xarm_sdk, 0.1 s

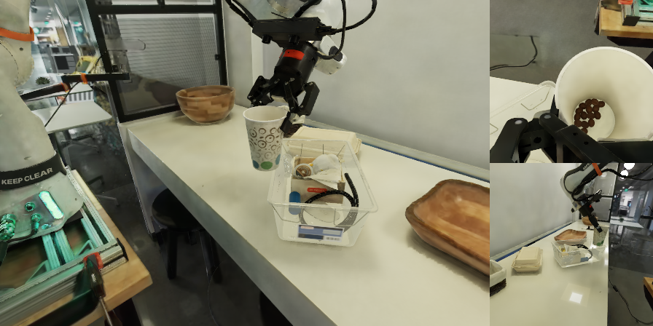R 389 -347 234, -65 -3 -76, -7 100 2, 83. Camera 28 -699 410, 57 68 -46, 75 -66 -5
arm.set_servo_cartesian([388.5, -346.6, 234.0, 178.6, -40.8, -175.0])
arm.set_gripper_position(796)

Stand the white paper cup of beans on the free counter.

arm.set_servo_cartesian([375.9, -304.5, 217.9, 178.1, -39.8, -165.5])
arm.set_gripper_position(791)
